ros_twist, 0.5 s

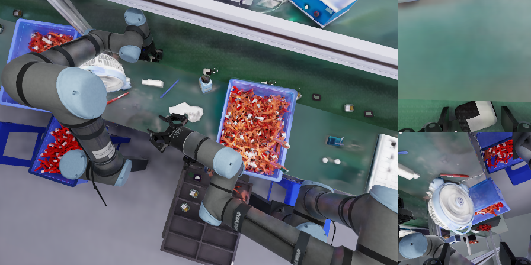R 231 184 338, 20 85 -48, -92 33 20, 60. L 613 404 16, 0 0 -100, -3 100 0, 63. Camera 149 1 1008, 15 4 -99, 29 -96 0

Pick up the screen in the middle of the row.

right_twist: {linear: {x: 0.000, y: 0.000, z: 0.000}, angular: {x: 0.00, y: 0.00, z: 0.00}}
right_gripper: {position: 0.060}
left_twist: {linear: {x: -0.002, y: 0.002, z: 0.006}, angular: {x: 0.00, y: -0.01, z: 0.00}}
left_gripper: {position: 0.023}
